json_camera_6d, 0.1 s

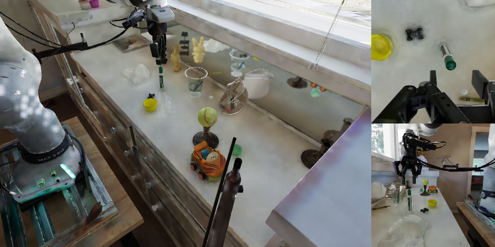R -105 -269 913, 2 73 68, 20 -67 71, 52. Camera 587, 0 -73 -69
{"arm": {"position": [-0.105, -0.269, 0.913], "rotation": [-0.980, -0.125, 0.158, 0.201, -0.674, 0.711], "gripper": 0.052}}

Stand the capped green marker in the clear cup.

{"arm": {"position": [-0.107, -0.238, 0.944], "rotation": [-0.979, -0.134, 0.153, 0.203, -0.672, 0.712], "gripper": 0.053}}
